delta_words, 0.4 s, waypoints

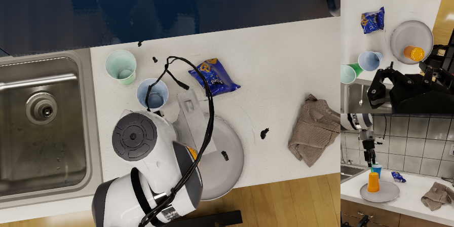R 4 745 60, 16 98 6, 35 0 -94, 87. Camera 907, 0 98 18, 100 0 0

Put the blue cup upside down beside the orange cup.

R left 65 down 11 away 40 tipaway 18 ccw 18 tipright 31 close 1
